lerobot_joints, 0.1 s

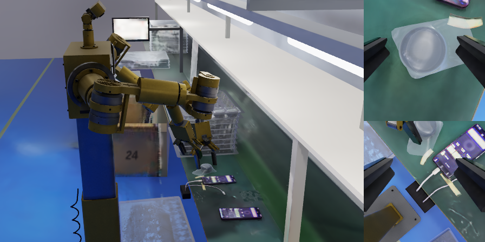R joints -11 82 0 -93 55 72 54, 377 -6 141, 32 39 -86, 77 -64 0, 72. L joints 37 85 -31 -70 -46 79 4, 467 90 25, 11 -32 -94, -94 -34 0, 81. Camera 83 -1766 958, 13 93 -34, 99 -14 0
{"right_j1.pos": -11.5, "right_j2.pos": 82.1, "right_j3.pos": 0.1, "right_j4.pos": -92.7, "right_j5.pos": 54.9, "right_j6.pos": 71.6, "right_j7.pos": 53.6, "right_grip.pos": 79, "left_j1.pos": 37.4, "left_j2.pos": 85.2, "left_j3.pos": -31.4, "left_j4.pos": -69.7, "left_j5.pos": -46.5, "left_j6.pos": 79.3, "left_j7.pos": 4.0, "left_grip.pos": 89}

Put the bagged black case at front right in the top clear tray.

{"right_j1.pos": -11.4, "right_j2.pos": 82.4, "right_j3.pos": 0.0, "right_j4.pos": -92.7, "right_j5.pos": 54.4, "right_j6.pos": 71.7, "right_j7.pos": 53.7, "right_grip.pos": 80, "left_j1.pos": 37.7, "left_j2.pos": 85.2, "left_j3.pos": -31.3, "left_j4.pos": -69.2, "left_j5.pos": -46.3, "left_j6.pos": 78.7, "left_j7.pos": 4.3, "left_grip.pos": 77}
